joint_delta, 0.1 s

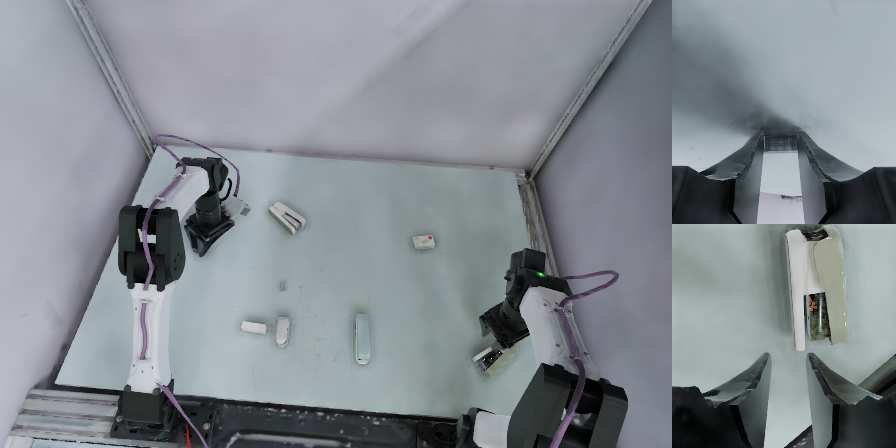R joints -14 81 51 -56 11 45, 210 -367 77, 4 -22 -97, -87 -49 7, 27. L joints -1 142 117 -74 -7 36, 410 338 12, -16 12 -98, -60 -80 0, 23. Camera -84 -28 938, 54 2 -84, 7 -100 2

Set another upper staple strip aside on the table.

R479518456576487421501 L502504503502510497477
